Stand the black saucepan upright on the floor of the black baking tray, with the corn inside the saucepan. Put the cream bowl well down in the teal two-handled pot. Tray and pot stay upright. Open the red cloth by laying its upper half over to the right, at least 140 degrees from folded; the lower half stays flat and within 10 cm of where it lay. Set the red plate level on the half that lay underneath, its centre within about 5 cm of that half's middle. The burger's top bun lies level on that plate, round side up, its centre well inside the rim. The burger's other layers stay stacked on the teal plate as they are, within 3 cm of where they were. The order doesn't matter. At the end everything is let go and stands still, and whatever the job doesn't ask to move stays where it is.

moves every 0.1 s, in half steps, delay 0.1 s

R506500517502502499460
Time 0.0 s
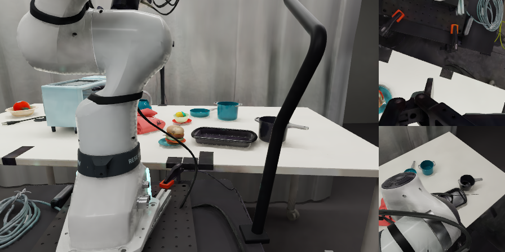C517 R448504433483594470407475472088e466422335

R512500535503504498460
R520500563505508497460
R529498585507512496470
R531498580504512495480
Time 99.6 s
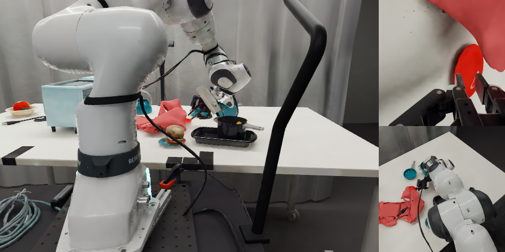C517 R500579544434565537446424536021e489470434

R505528520509502499500
R503522520506502499500
R501518521506500499500
R498514520506500499500
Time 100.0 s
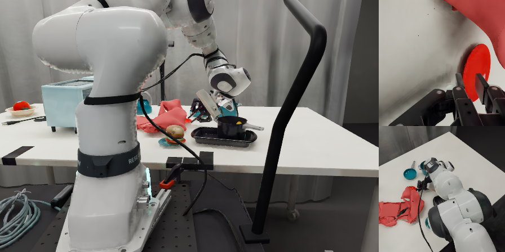C517 R500582544434565538446424536021e490472435

R497514521506500499500
R492514521506500499500
R490514522506502499500
R489512524506502499500
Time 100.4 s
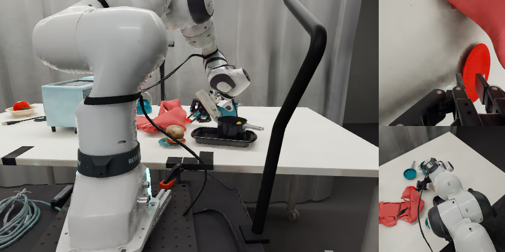C517 R499582545434565538446424535021e490473435

R487512525
R487512525
R492512521
R494512518
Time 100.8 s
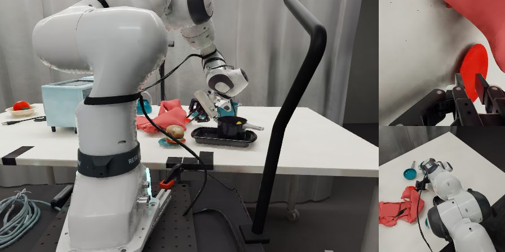C517 R498582546433564538446423535021e489473435

R498514515
R498514515
R500514514
R498512515
R498512513
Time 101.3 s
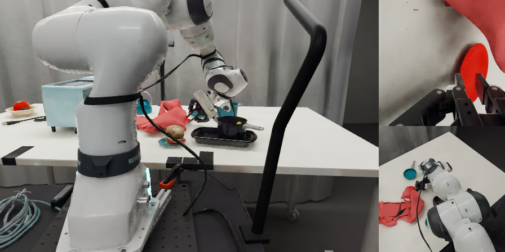C517 R498582547434564539446423535021e489474436

R499508510
R501504506
hold
R504498500
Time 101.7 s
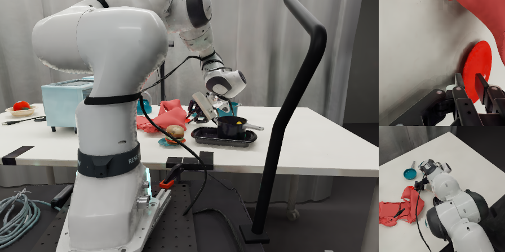C517 R497584549434564540446423534021e489475436

R503498498
R502498496
R502500496
hold
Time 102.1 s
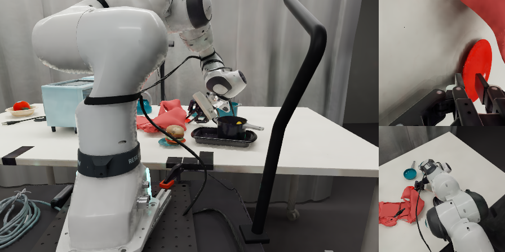C517 R497584549435564540445423534021e489475436

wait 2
R498498497
hold
R498498497
hold
R498498497
R498498497
R498498497
R498498497
R498498497498500501478
R498498497498500501478
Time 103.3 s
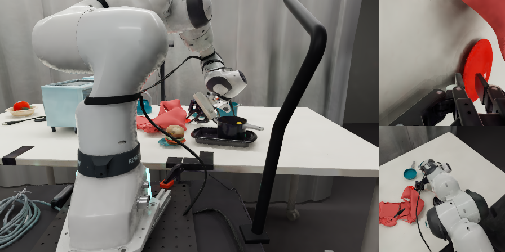C517 R498584549435564540445423534019e489475436

R498498497500500500481
R499498498500500500491
hold
hold
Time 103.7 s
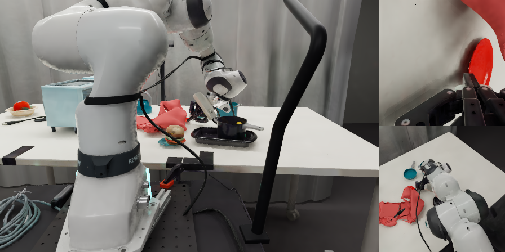C517 R498584549435564540446423534002e489475436

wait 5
R502492518
R506488536
R510482555
R513482567
R515490562
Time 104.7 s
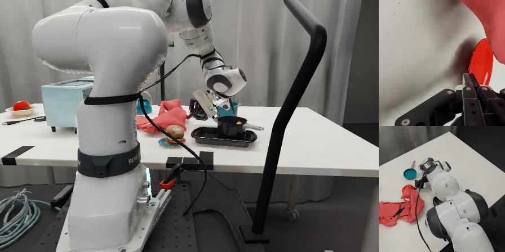C517 R498579553434563542446422532002e489476437

R515498550
R512486535494498499497
R510468524494498499497
R511424517494498499497
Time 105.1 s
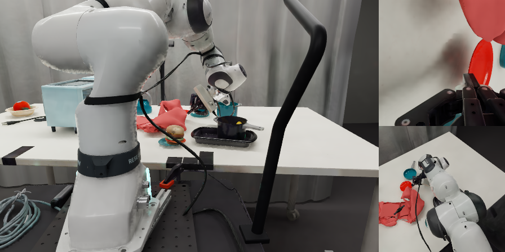C517 R498574558434562542446422532002e489478437

R509388511493500497497
R504364502493500497497
R498352497493500497497
R483380484492502498497
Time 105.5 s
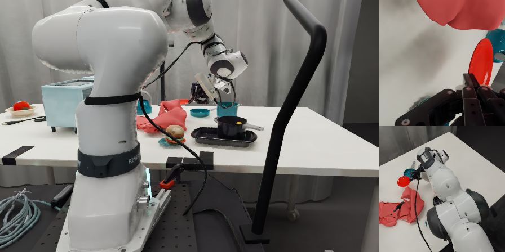C517 R499556561434562542446422531002e488472435

R471412473491504496497
R449452459488510496497
R429476450486514492497
R440494457488516491497
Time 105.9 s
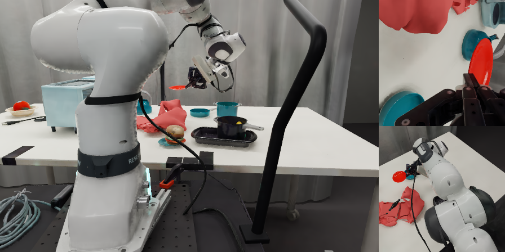C517 R493543559434563542447422533002e484460431

R434500454489518490497
R430502452490518492497
R425502448491520494497
R439500458494518494497
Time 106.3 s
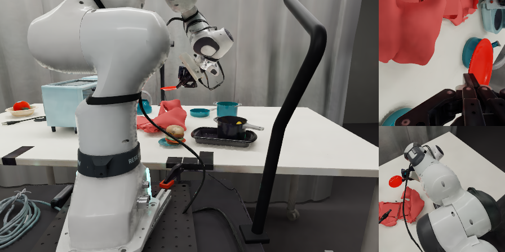C517 R482544553439567543446426539002e476449426

R436496457494520494497
R432496460494520494497
R424494458494522494497
R437494466494518494497
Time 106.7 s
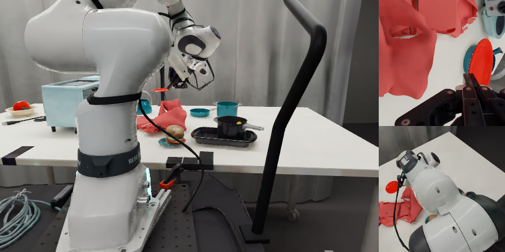C517 R472544547444569545447428545002e469441421

R431492465494518494497
R429492466494520494497
R424492465496522493497
R437492471497518495497
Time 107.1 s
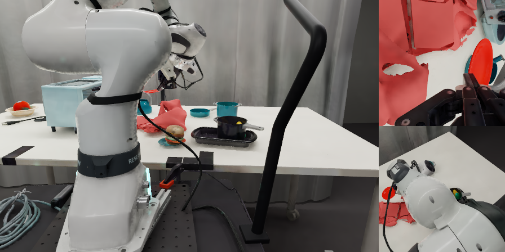C517 R461545541449572547449431551002e464435415

R438500473497518495497
R445506475497518495497
R450510480497518495497
R459508488497516495497
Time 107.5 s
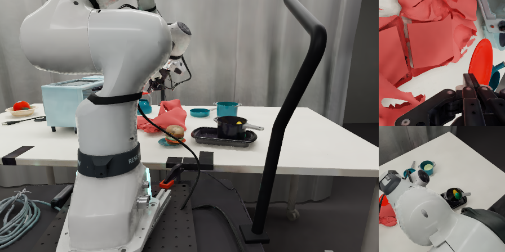C517 R452547535454574549451433555002e460432411

R469510496497514495497
R479512504498514497497
R485512507499512498497
R487512510501510497497
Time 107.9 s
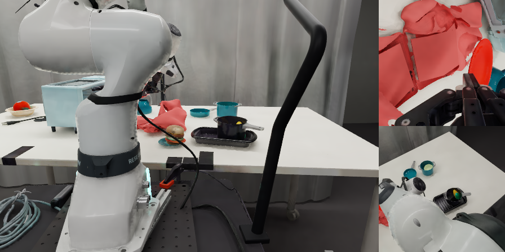C517 R447550532457576549452435559002e457431410

R490512514501510497497
R489512516501508497497
R487512517502508496497
R488514519502506496497
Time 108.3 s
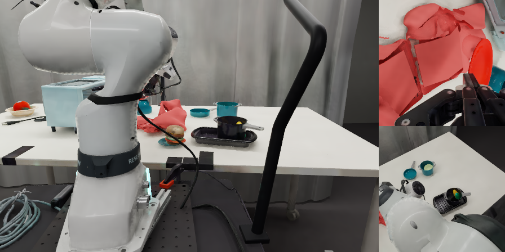C517 R446552531459576550454435561002e457431410

R491514520502506496497
R495510522
R497508525
R498504527
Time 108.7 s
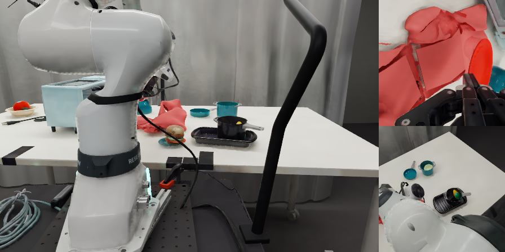C517 R445553530460577550455436562002e456431410

R498504527
R498504527
R498504527
R499502524
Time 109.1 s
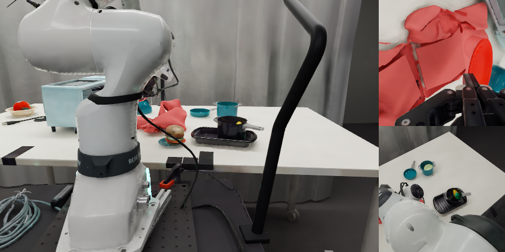C517 R444553531461577551455436562002e456432411

R502502518
R504500510
R505500504
hold
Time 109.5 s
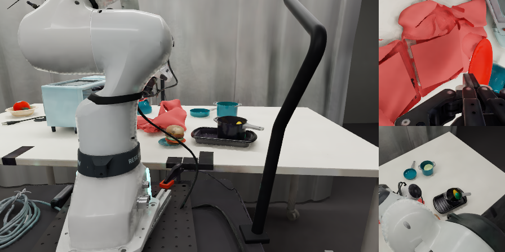C517 R444554534462577552455436562002e456433413

R501496497
R500496496
R498496497
R498498497
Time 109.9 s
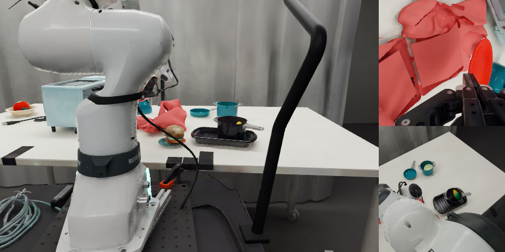C517 R445554534462576552455436562002e456433413

R498498497
R500498496
R500498496
R500498496
R500498496
R500498496
R500498496
R500498496
R498498497
R498498497
R494512499
R489526502
R484550508498496501497
R484570512
R486572516
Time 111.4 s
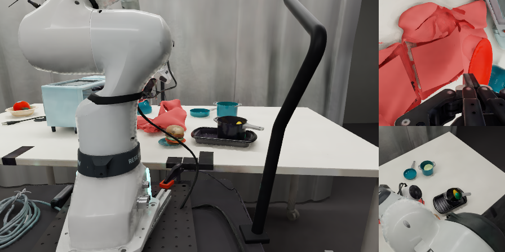C517 R443557532461576551454435561002e455434414

R492572521
R497564525
R500554526
R502548527
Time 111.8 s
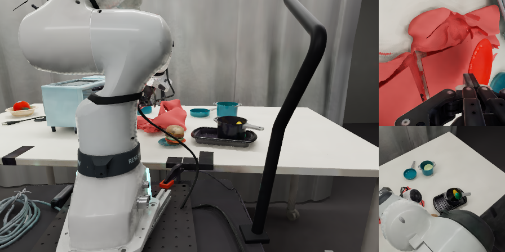C517 R441565532460577550454436561002e455438418

R503542524
R502538522
R504536521
R503536520
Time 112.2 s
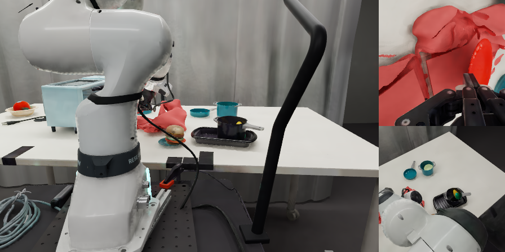C517 R441569533460576550454436561002e455440421

R503536520
R503532520
R503526520
R503520520
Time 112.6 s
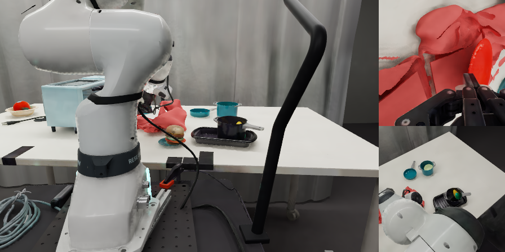C517 R441571533459576550454435561002e455442422

R504516518
R503516517
R504516514
R504514510
